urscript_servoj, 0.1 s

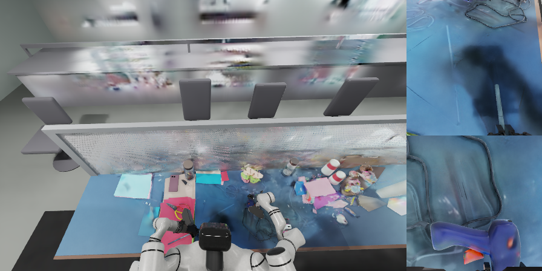R joints 27 100 -100 -71 -146 -67 48, 426 -289 57, 34 2 -94, 50 84 20, 41. L joints 9 -115 102 101 127 80 -120, 198 97 62, 9 -56 -82, -94 -32 11, 6. Camera -64 28 1316, 66 4 -75, 5 -100 -2
servoj([0.4710, 1.7525, -1.7500, -1.2399, -2.5439, -1.1778, 0.8295]) # right
rq_move(96) # right
servoj([0.1644, -2.0119, 1.7809, 1.7650, 2.2244, 1.3890, -2.0907]) # left
rq_move(233) # left

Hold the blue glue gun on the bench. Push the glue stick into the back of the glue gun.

servoj([0.4018, 1.7646, -1.7336, -1.3373, -2.5590, -1.1776, 0.8892]) # right
rq_move(255) # right
servoj([0.1306, -2.0923, 1.8245, 1.7911, 2.3253, 1.3838, -2.2377]) # left
rq_move(255) # left
